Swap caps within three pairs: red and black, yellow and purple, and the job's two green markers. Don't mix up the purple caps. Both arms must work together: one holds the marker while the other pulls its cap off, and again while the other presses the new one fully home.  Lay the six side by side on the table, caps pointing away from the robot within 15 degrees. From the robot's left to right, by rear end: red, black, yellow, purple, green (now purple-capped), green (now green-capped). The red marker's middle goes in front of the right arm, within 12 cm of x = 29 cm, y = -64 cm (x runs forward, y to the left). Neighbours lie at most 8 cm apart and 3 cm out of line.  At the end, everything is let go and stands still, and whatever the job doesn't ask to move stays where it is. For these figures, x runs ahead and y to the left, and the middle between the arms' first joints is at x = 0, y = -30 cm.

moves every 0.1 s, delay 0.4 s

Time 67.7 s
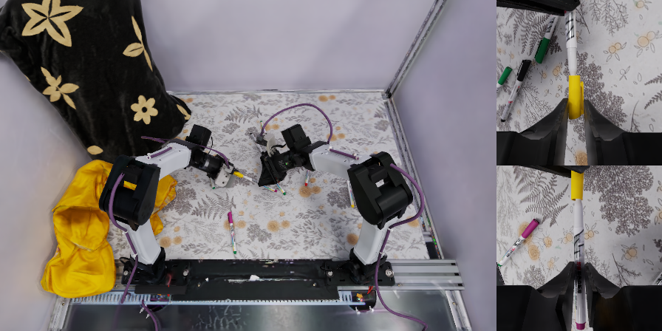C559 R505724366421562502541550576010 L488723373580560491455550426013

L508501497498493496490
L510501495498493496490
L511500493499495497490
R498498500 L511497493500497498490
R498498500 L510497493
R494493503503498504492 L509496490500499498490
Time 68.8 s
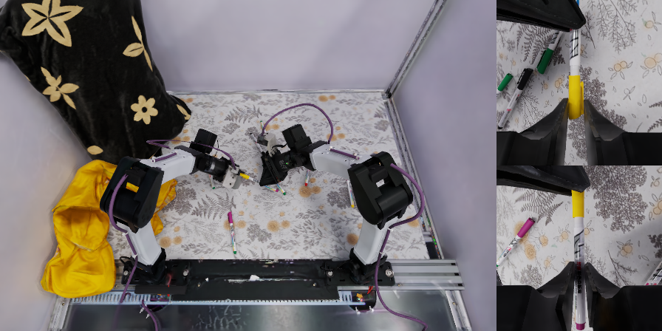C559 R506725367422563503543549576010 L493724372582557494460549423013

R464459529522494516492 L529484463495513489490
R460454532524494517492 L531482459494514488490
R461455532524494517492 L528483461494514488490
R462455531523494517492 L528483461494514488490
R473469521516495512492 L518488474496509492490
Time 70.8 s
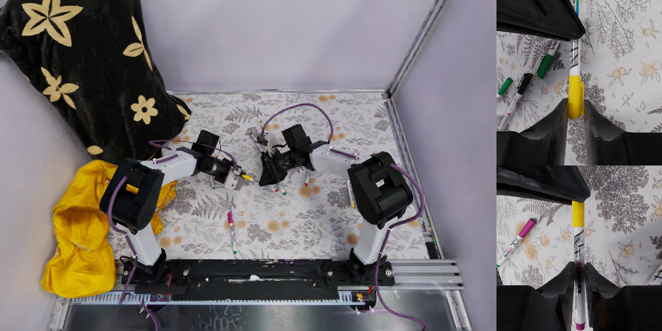C559 R506724366422562502542550576010 L494724370582557494460549423013

L500501499500500500521
L500501499500500500521
L500501499500500500520
R502503500
R503504499499502497492 L501498502
R503504499498502497492 L501498501
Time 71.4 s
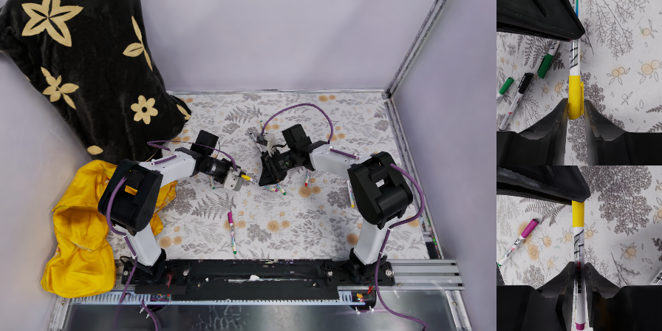C559 R505723366421561502540550577010 L494723370582557494460550423023

R503504499498502497492 L501498502
R508504496498502497492 L497496502
R513504493498502497492 L493494503
R521503489499502498492 L490492503
R529502486 L487491503
R547500489502509495492 L487490502
R562500495504516493492 L488490502
R577502499506524489492 L492491502
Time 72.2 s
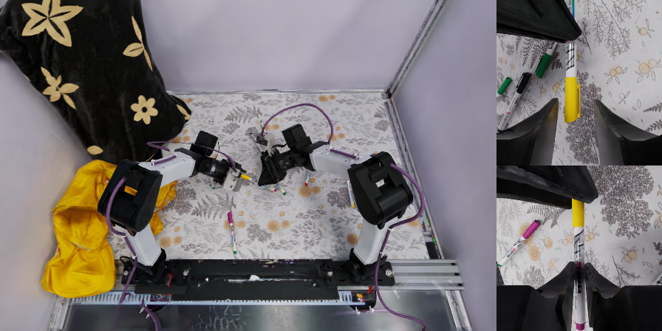C559 R505724365420560501539550577010 L493723370582557494460550423034

R583505503508529486492 L496492503
R586508506508532484492 L499492504
R587511506507533482492 L501492505
R589512506507534482492 L501491506
R590513504506534482492 L501493506
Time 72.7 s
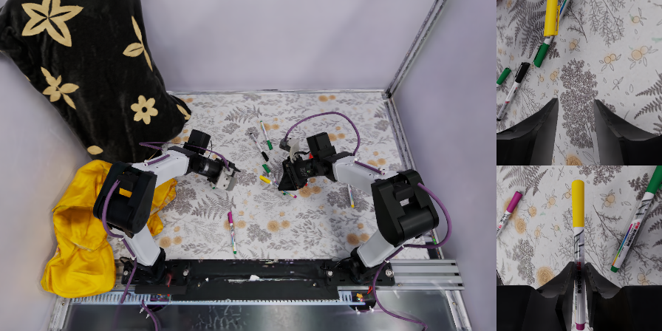C559 R525723362425564516554545571010 L488722369582557494460549422034

R591513503506534482492 L500496503
R590512503506534482492
R589511503506534482492
R589509505507533482492
R575513506507527484492
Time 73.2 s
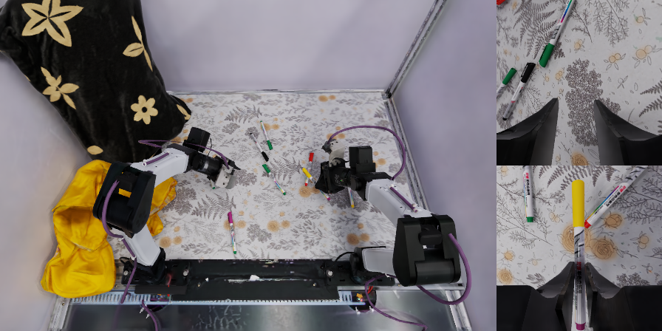C559 R558724364452571551586525545010 L488720371582556494460550423034

R561517507506521487492
R537522506505512491492
R521525506503507494492
R512520506503504495492
R510515507504503496492
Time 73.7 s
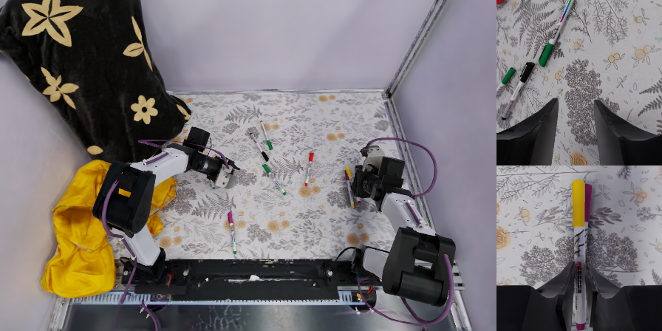C559 R589728364490573568599507507010 L488720370582557494460550423034

R509507507504502496492
R508504505503502497492
R507501503502502497492
R506503501501502497492
R506504500500502498492
